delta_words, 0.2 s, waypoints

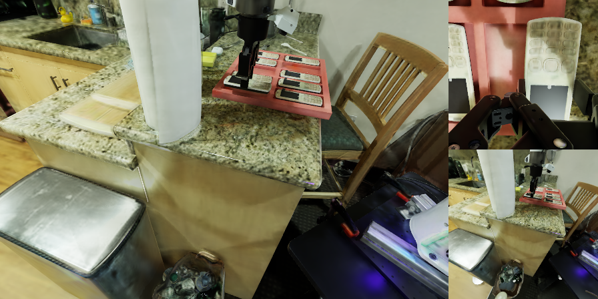R 79 270 603, 0 100 2, -30 2 -95, 55. Camera 335, 4 66 75, 100 -6 0

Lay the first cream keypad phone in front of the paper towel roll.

R right 20 up 10 near 100 tipnear 1 close 40
